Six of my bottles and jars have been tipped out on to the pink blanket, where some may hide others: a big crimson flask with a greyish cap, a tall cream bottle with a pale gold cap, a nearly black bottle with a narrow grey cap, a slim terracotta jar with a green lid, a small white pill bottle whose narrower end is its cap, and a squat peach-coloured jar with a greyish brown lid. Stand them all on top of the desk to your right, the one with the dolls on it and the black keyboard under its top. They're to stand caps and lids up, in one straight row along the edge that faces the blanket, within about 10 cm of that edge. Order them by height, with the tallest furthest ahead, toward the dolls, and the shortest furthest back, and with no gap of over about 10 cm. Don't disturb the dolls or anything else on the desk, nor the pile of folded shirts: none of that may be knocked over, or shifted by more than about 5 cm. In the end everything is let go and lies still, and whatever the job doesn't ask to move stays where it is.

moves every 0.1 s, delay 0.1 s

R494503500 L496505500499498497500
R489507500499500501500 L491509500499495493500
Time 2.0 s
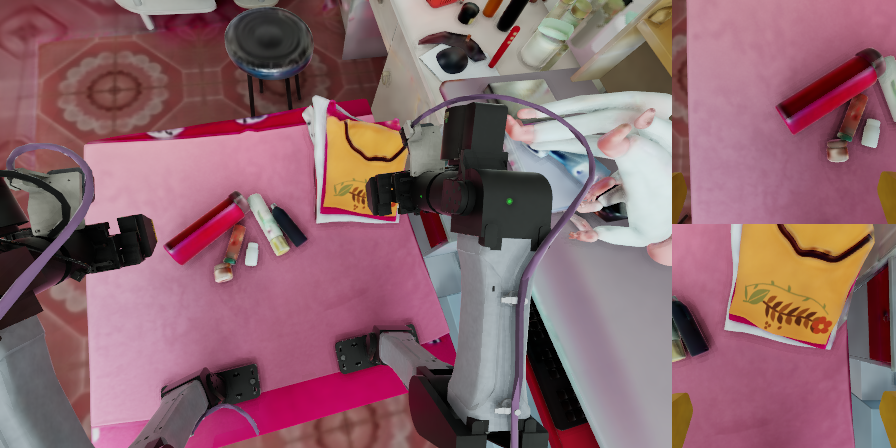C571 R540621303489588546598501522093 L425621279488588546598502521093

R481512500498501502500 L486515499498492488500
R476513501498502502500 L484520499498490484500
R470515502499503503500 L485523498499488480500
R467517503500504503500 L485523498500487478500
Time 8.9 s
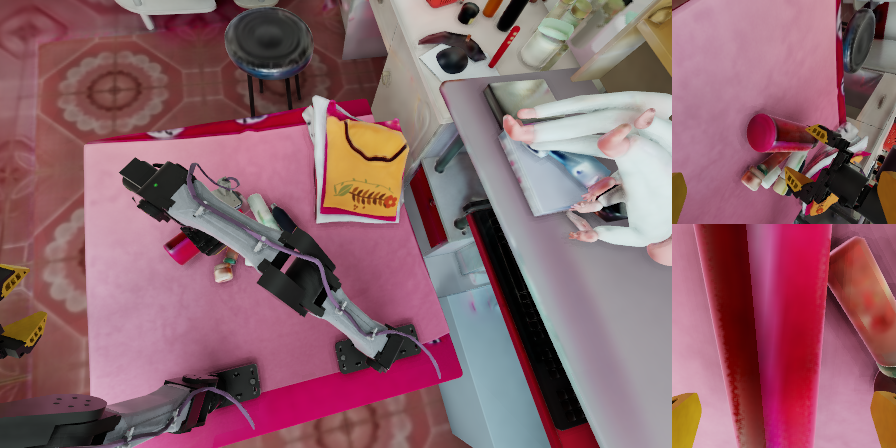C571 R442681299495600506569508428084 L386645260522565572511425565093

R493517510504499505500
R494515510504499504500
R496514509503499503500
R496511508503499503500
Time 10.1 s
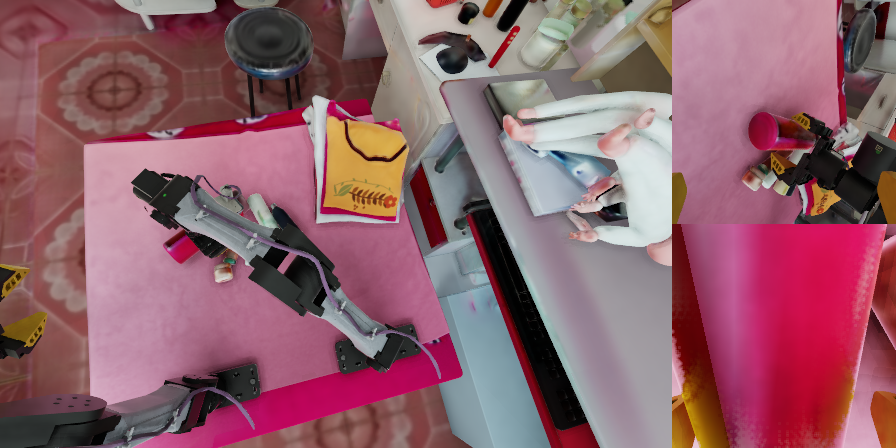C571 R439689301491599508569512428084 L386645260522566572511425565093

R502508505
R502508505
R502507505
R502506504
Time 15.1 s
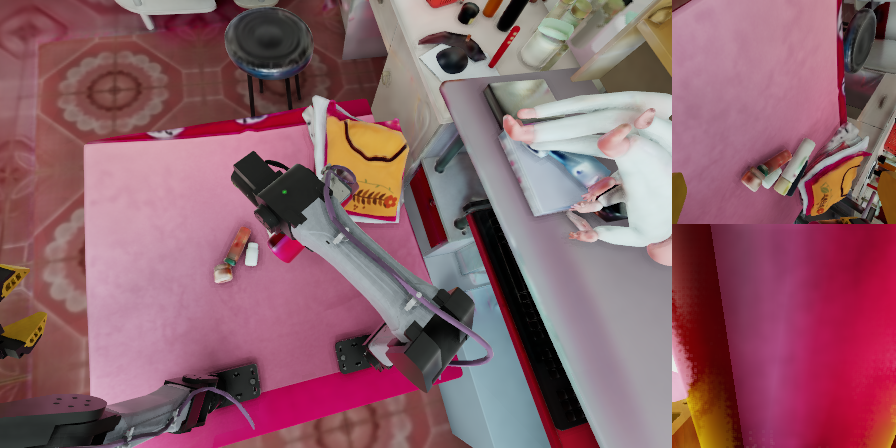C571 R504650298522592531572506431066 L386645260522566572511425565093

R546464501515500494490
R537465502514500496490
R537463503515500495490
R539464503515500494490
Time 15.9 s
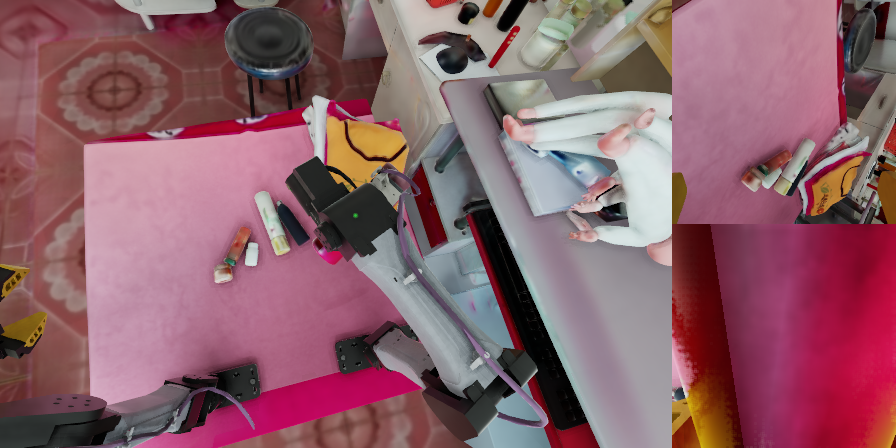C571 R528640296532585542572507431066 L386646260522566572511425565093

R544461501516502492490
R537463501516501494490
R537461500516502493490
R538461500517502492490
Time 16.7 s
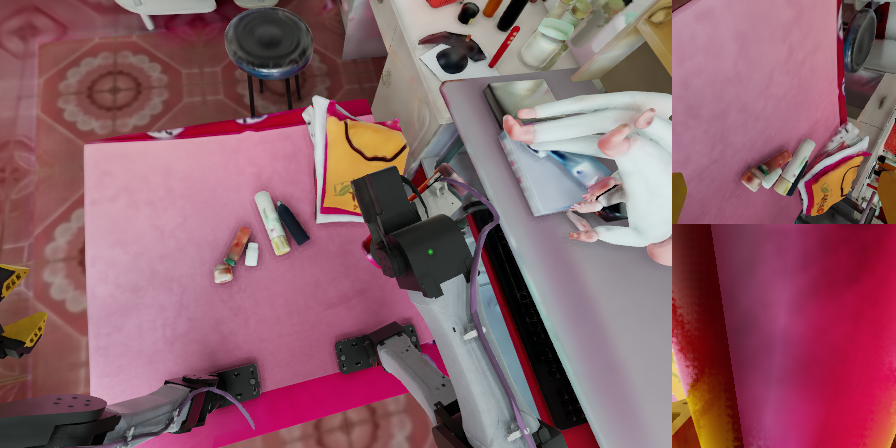C571 R550630291544576548570504428066 L386646260522566572511425565093

R541455502520505491490
R533457503520504493490
R534457504520504491490
R536456505521504490490
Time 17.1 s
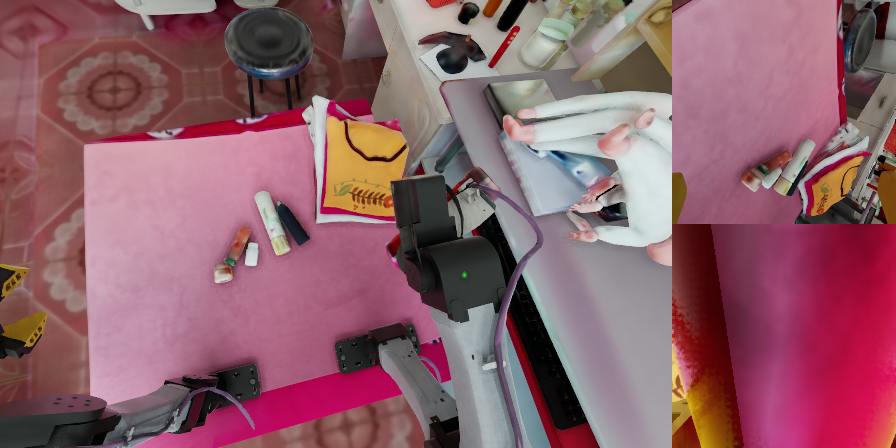C571 R561625289551571549567504426066 L386646260522566572511425565093

R543454504521506489490
R533455505521503491490
R530452507522501489490
R531452509522500488490
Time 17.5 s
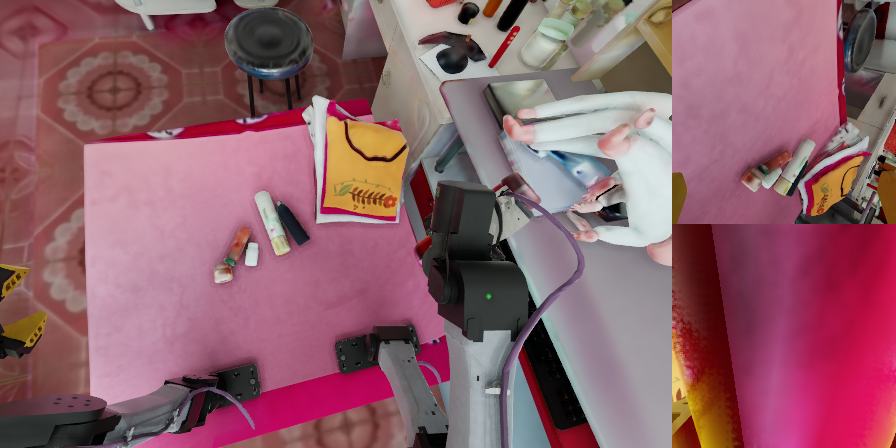C571 R572622286560565548562501421066 L386646260522566572511425565093

R537449509523501486490
R529449510523500487490
R529445512523499484490
R532442511524498481490
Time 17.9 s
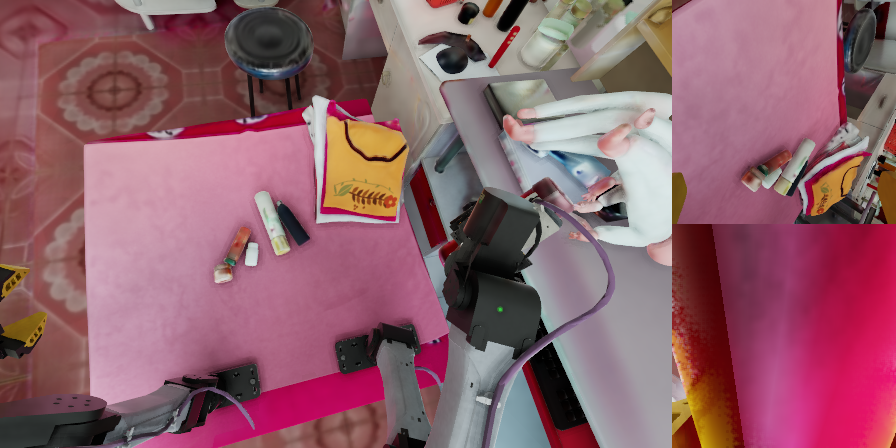C571 R582620285567559546558498419066 L386646260522566572511425565093

R537439509524500479490
R540436507524501475490
R540432509525500471490
R535432509524500471490
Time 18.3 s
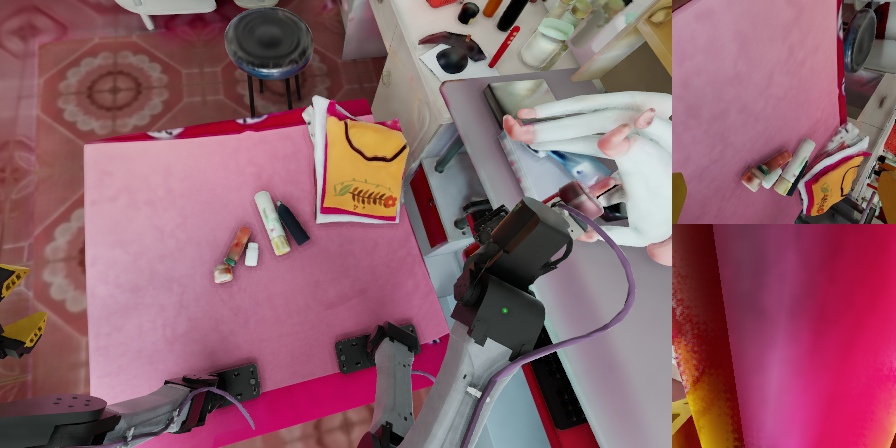C571 R597620283576549542552493415066 L386646260522566572511425565093

R536433508525501470490
R538432508525502467490
R531433507525502470490
R531440509525503470490
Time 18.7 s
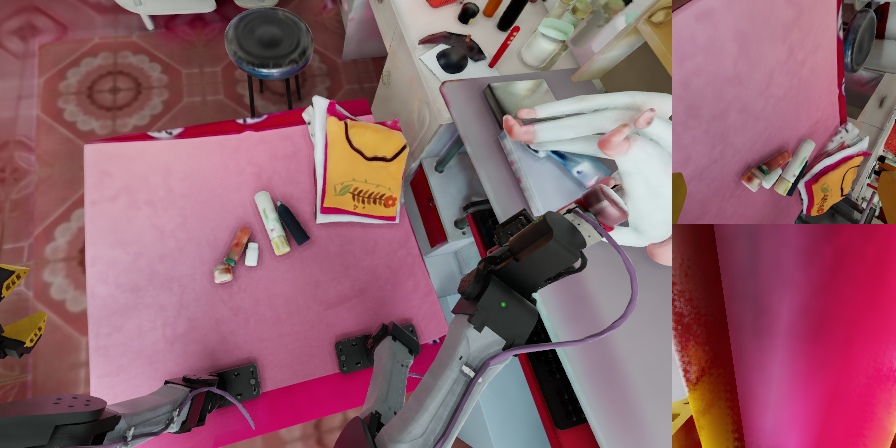C571 R608621282584537539546489412066 L386646260522566572511425565093

R530443511526503470490
R527444510526503472490
R524450508524503475490
R519454506521502478490
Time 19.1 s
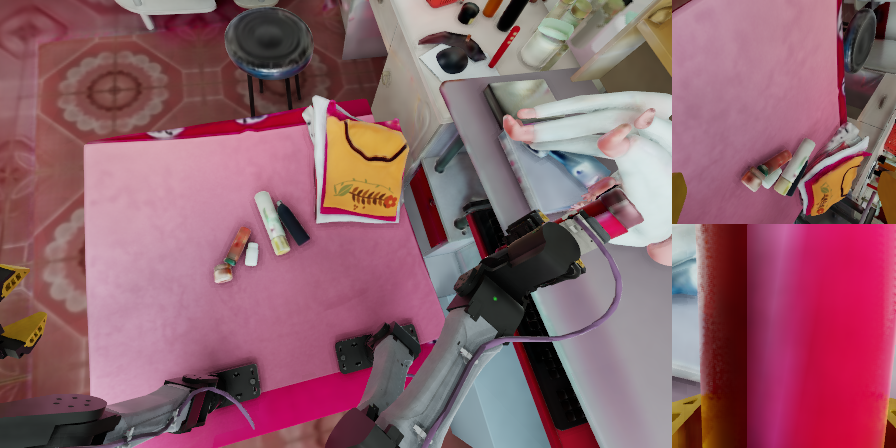C571 R615622284589525539542491410066 L386646260522566572511425565093

R516461505519502481490
R515459504518502482490
R516464505517502483490
R517468505516502484490
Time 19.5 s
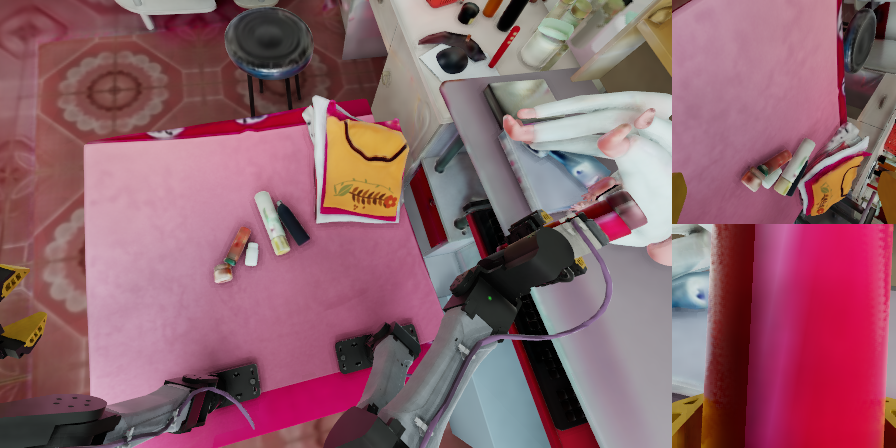C571 R615622284590520540542493410066 L386646260522566572511425565093

R518471506516502484490
R519474507515502485490
R500500500500500500490
hold
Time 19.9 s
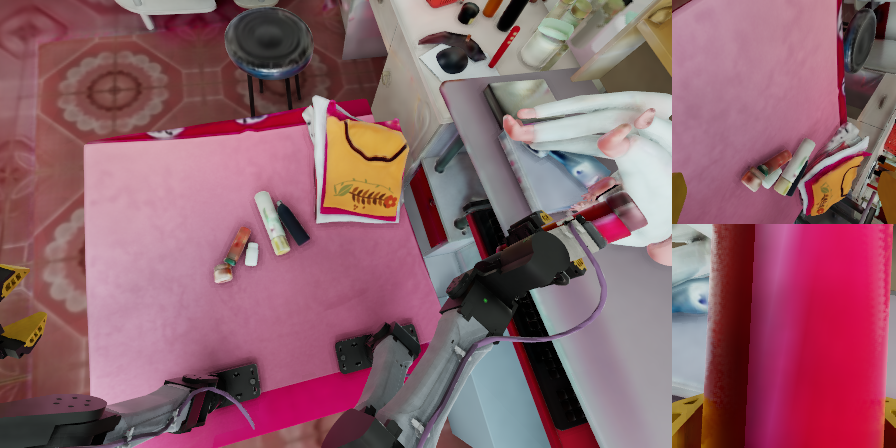C571 R615621283590517540542494409066 L386646260522566572511425565093

R497498498
R496497498
R497496499
R499493499
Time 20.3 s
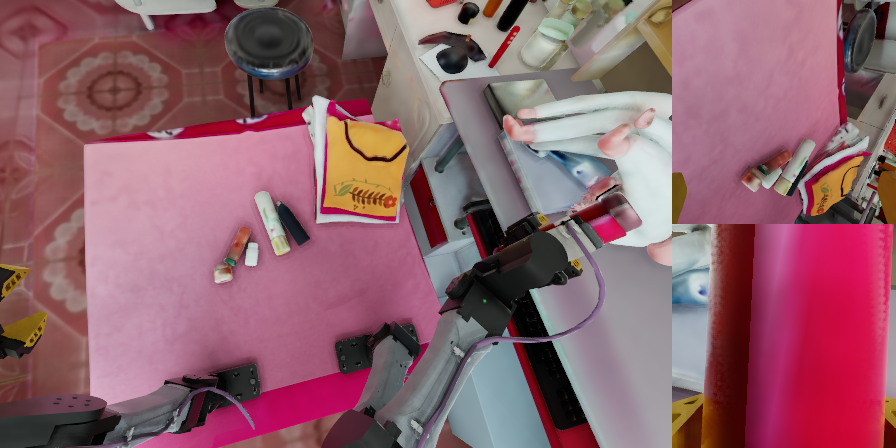C571 R614624283589521540543492410066 L386646260522566572511425565093

R501490499503501497490
R501488499504501496490
R501488500504501497490
R500482500504501496490
R499474500504501496490
R496464499506501493490
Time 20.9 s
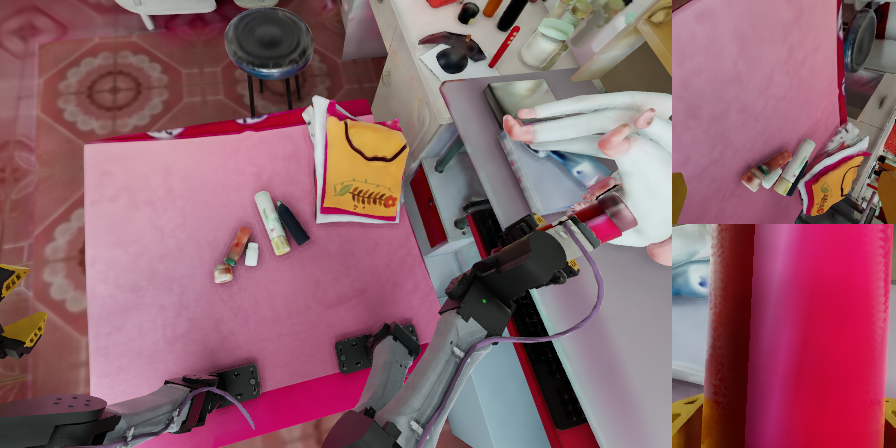C571 R613624283589522540543492410066 L386646260522566572511425565093

R494453499508500490490
R493443500511500486490
R493433500515499483490
R493426499518499480490
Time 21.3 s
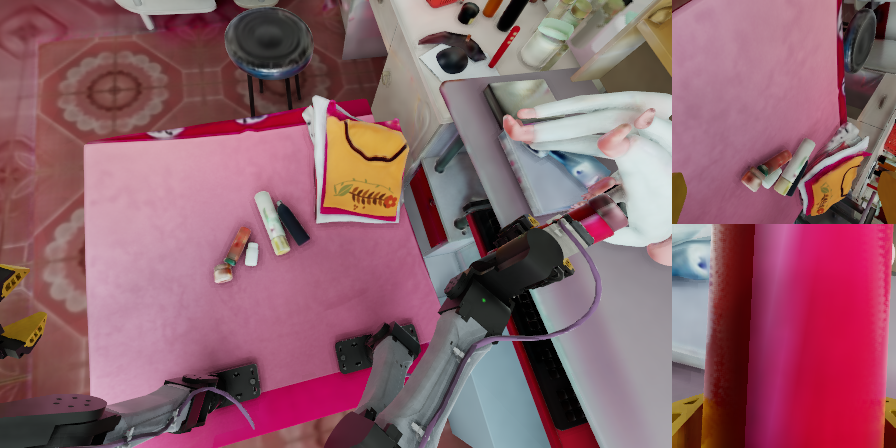C571 R612627284588526540544487411066 L386646260522566572511425565093

R495425498519500480490
R495425498520500481490
R496426498521500481490
R496427498521500482490
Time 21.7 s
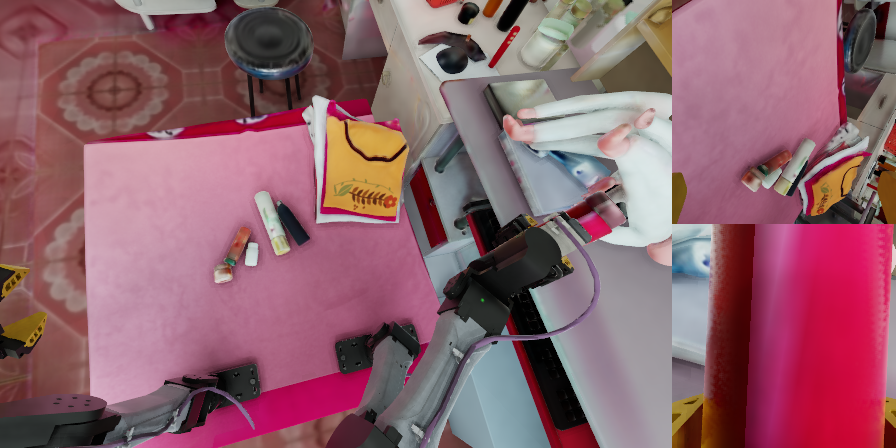C571 R612626284588526540544485412066 L386646260522566572511425565093

R496427498521500482490
R496427498521500482490
R496424499522500480490
R496429500522499480490
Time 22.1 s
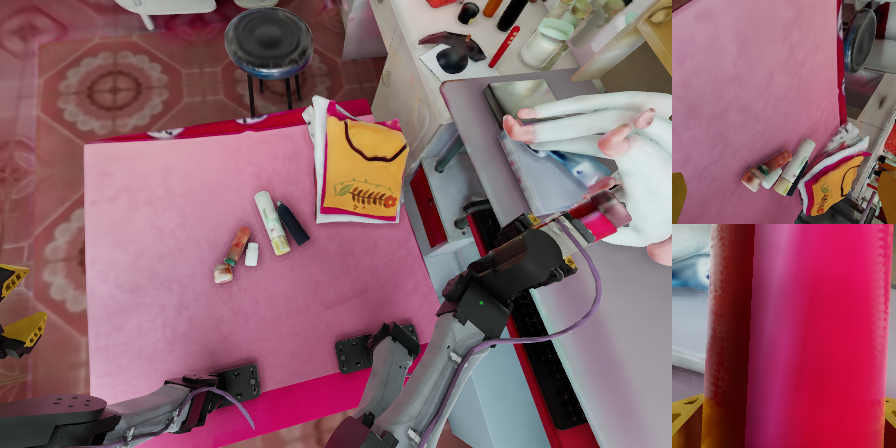C571 R611617283590515542543489411066 L386646260522566572511425565093

R497441501519499481490
R498454501516499483490
R498461502515498484490
R498465502514498485490
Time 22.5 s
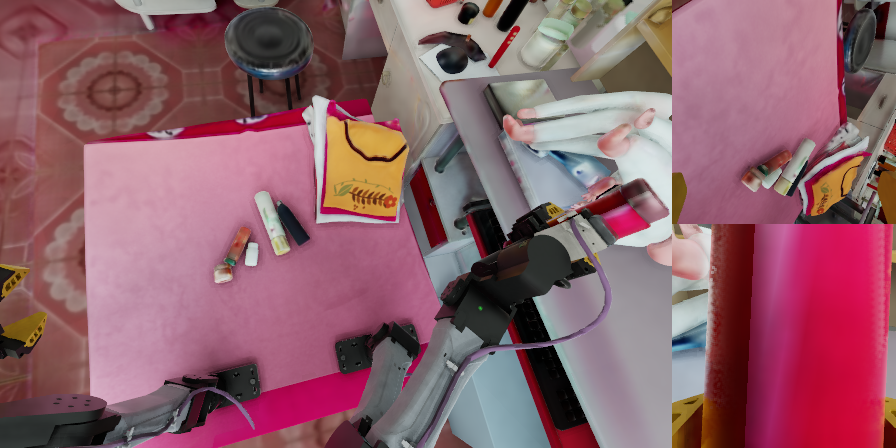C571 R610608283590502543543493410066 L386646260522566572511425565093

R499471502514497486490
R499475503513497486490
R500477503512497486490
R501478504512496485490
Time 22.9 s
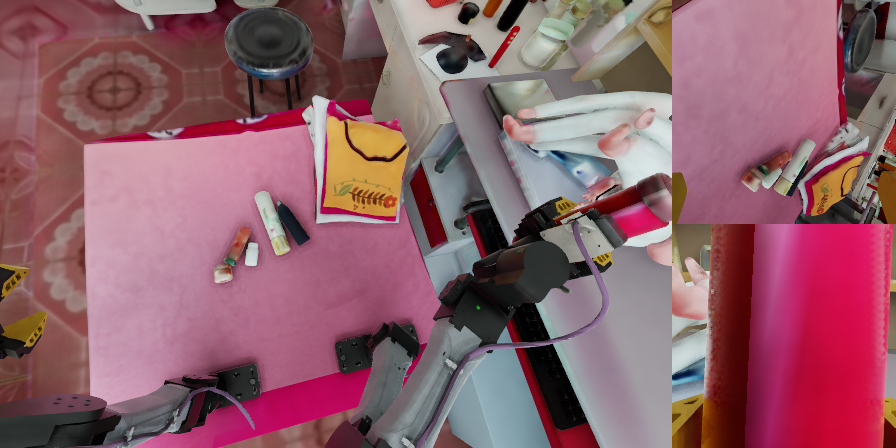C571 R611602283590489542542497409066 L386646260522566572511425565093

R502479504512496485490
R503481505511495485490
R502483507510494485490
R502483506509494484490
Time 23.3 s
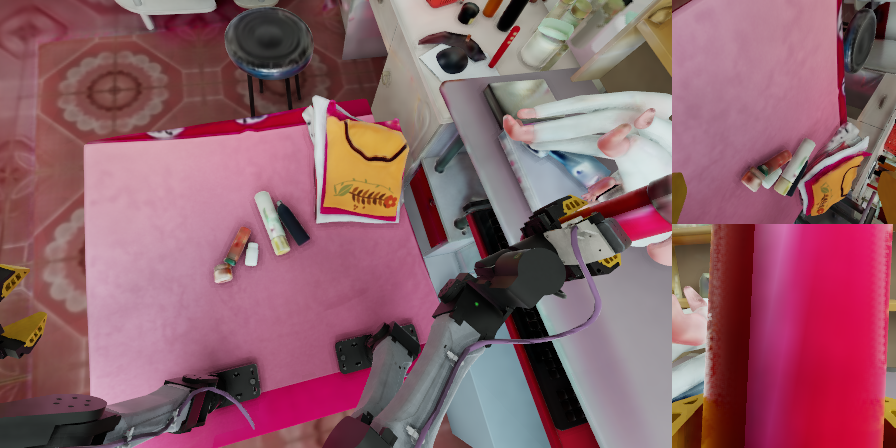C571 R613600283589478540541499409066 L386646260522566572511425565093

R502484506509493484490
R502485505509493484490
R502486506509493484490
R503489506508493485490
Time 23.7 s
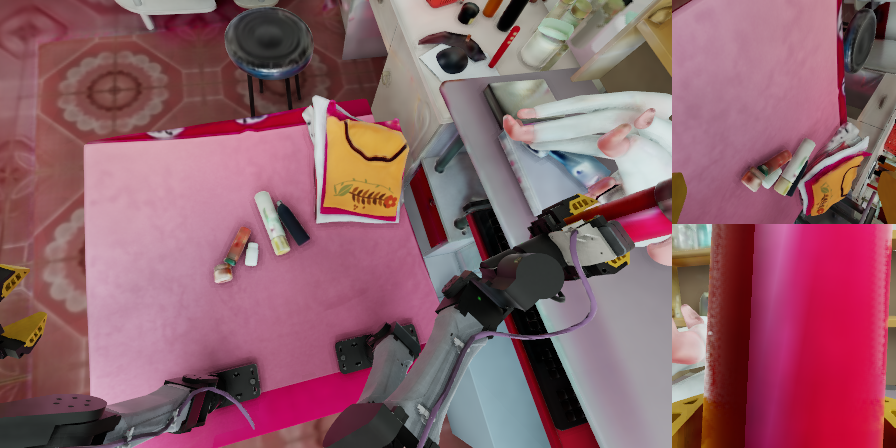C571 R616599284587470540542500409066 L386646260522566572511425565093

R503491506507493485490
R504494505507494486490
R504497505506494487490
R502501505506493489490
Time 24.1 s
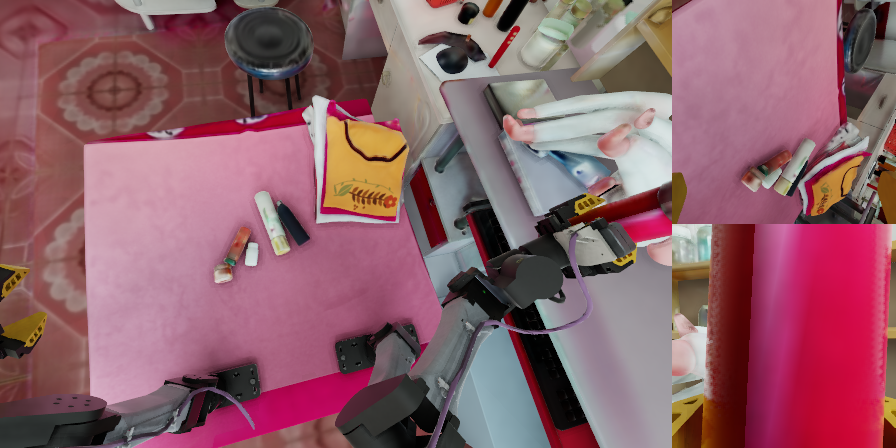C571 R620600285584463539542500409066 L386646260522566572511425565093

R501504504505493490490
R498505503505493491490
R496506503505494491490
R493503502505494492490
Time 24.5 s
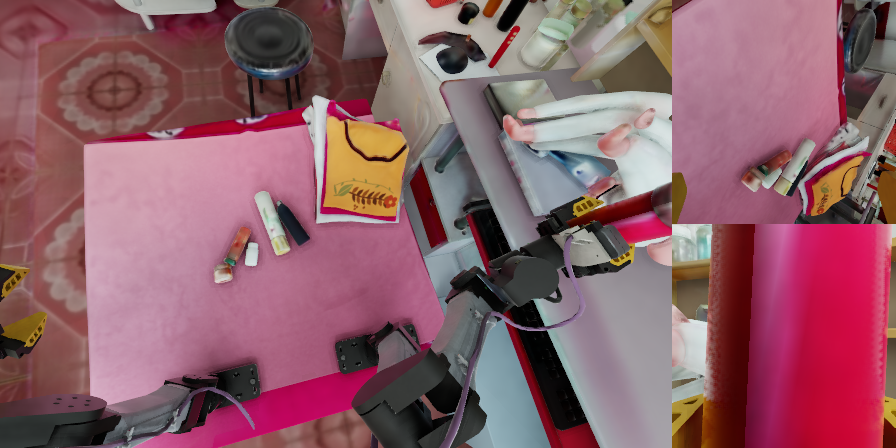C571 R623605286583460539543500410066 L386646260522566572511425565093

R493502502504494493490
R492502501504494493490
R493502501504494494490
R494506502503494495490
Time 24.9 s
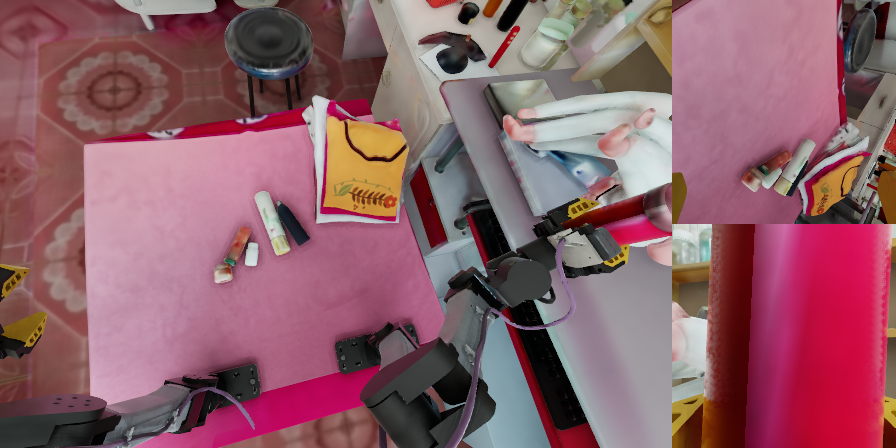C571 R623606286582457539543500410066 L386646260522566572511425565093

R494507502502494496490
R493505501502495496490
R493505501502495496490
R494505501503495496490
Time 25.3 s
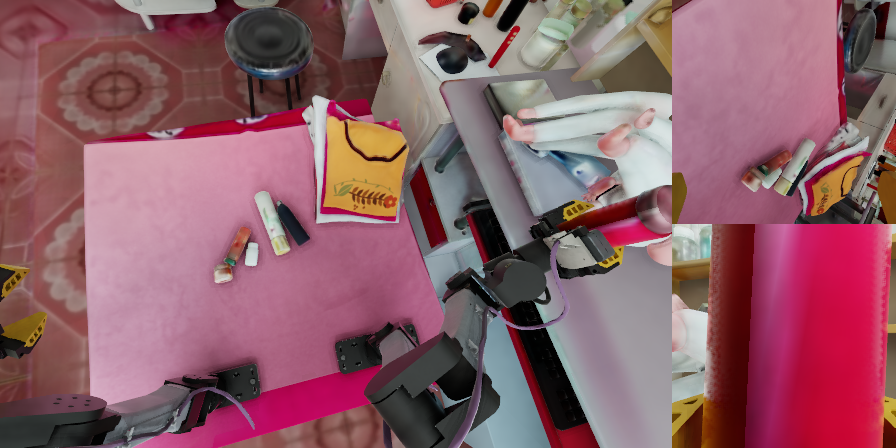C571 R623608285581457539543500410066 L386646260522566572511425565093

R494505502503495496490
R494504502502495496490
R494501501502495496490
R493500501502495496490
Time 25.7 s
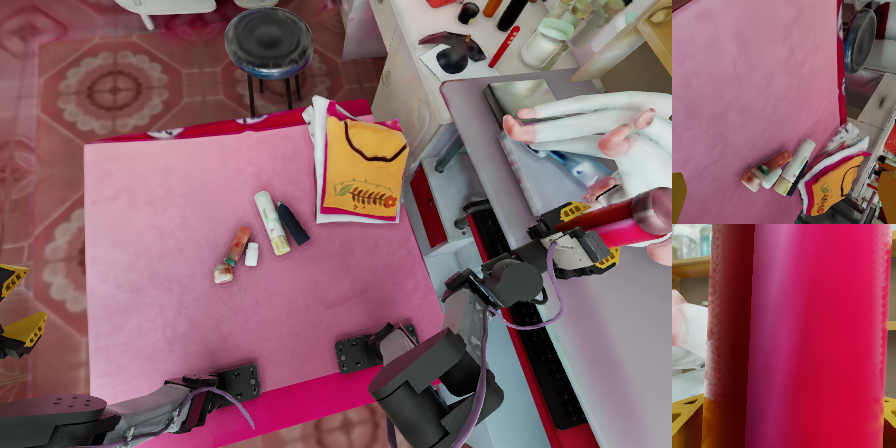C571 R623609286581457539543500410066 L386646260522566572511425565093

R494500501502495496490
R494501502502495496490
R495500502502495497490
R495498501502496497490
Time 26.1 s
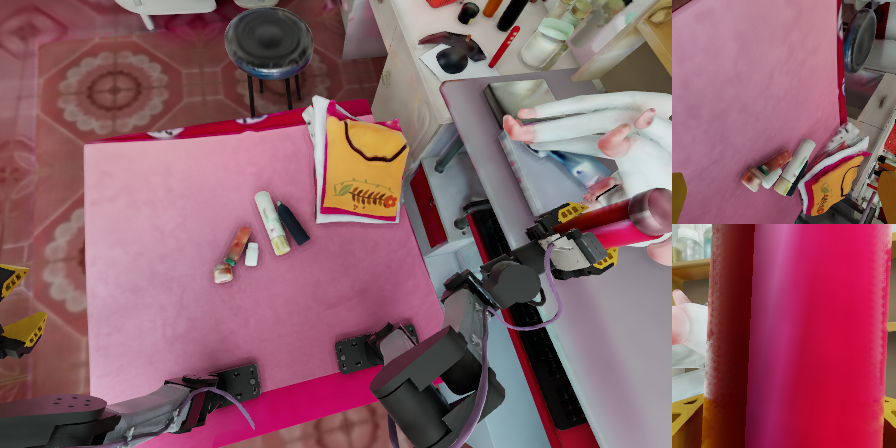C571 R622610286579456542546500411066 L386646260522566572511425565093

R496495499502498498490
R497495499
R499498499
hold
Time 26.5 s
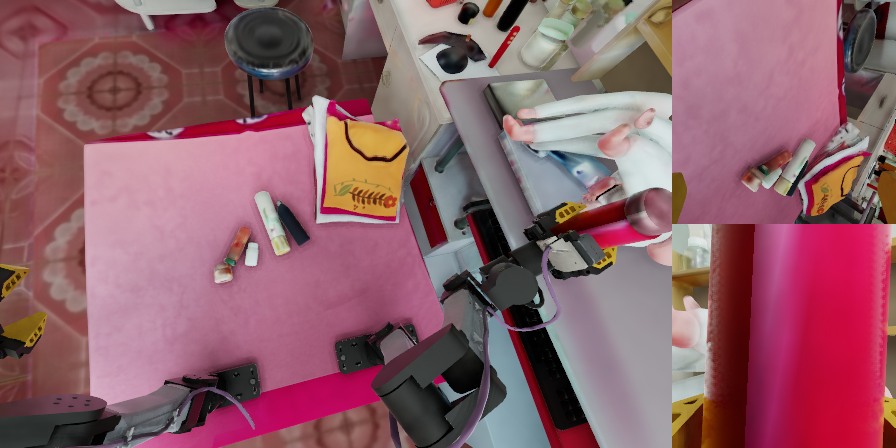C571 R621609286578454542548500412066 L386646260522566572511425565093

hold
R500501500499500500490
R500503500
R500505500497500499490
R500507500496500499490
R501508500497501499490
R501508501
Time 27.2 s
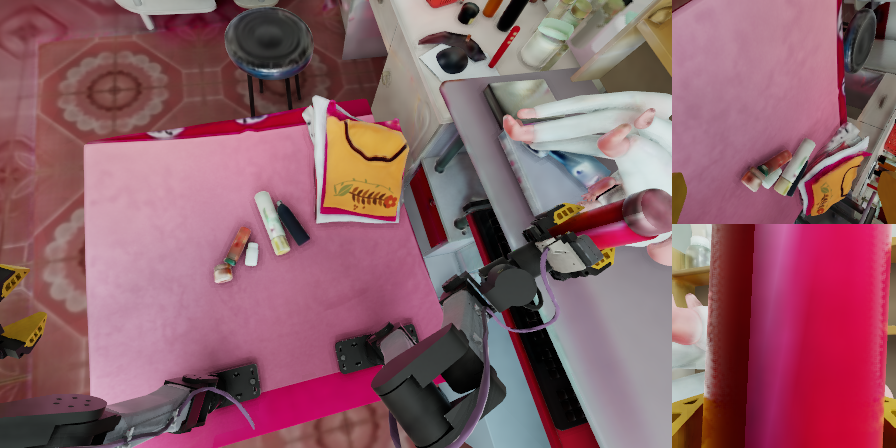C571 R621610286577454543548499412066 L386646260522566572511425565093

R502508501
R502508501
R501507501
R501507501
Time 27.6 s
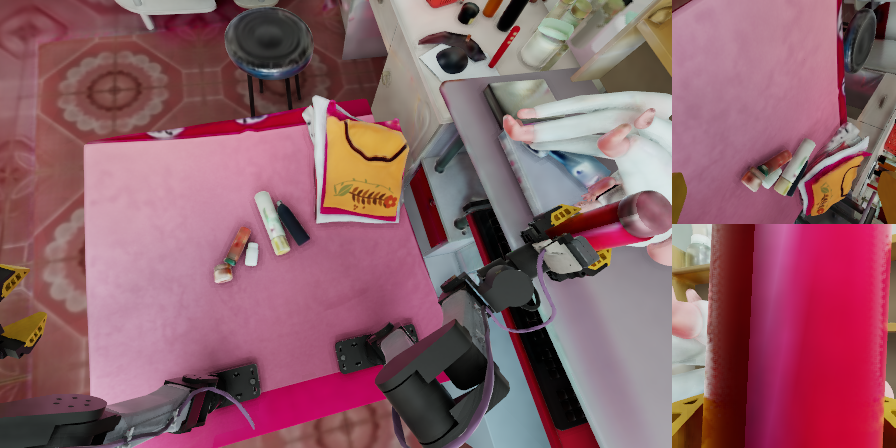C571 R621611286577453543548499412066 L386646260522566572511425565093

R501508501
R502509501
R502509501497501500490
R502509501
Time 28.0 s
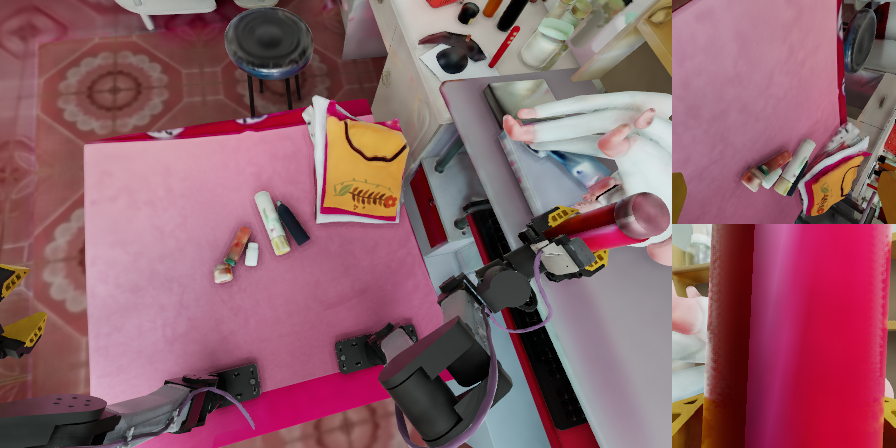C571 R621613286577453543548499412066 L386646260522566572511425565093

R502508501
R502510501497501500490
R503510501497501501490
R503510501497501501490
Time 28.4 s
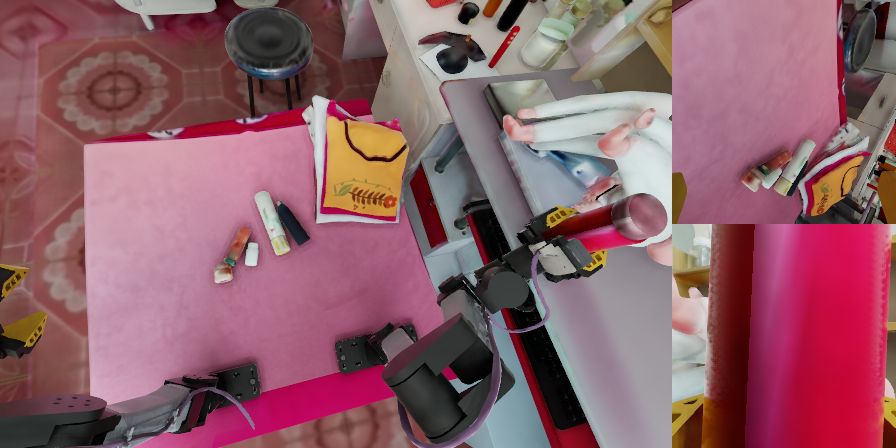C571 R620613286576451543549499413066 L386646260522566572511425565093

R504510502496502502490
R504510502496502502490
R505511502496502503490
R505511502496502503490
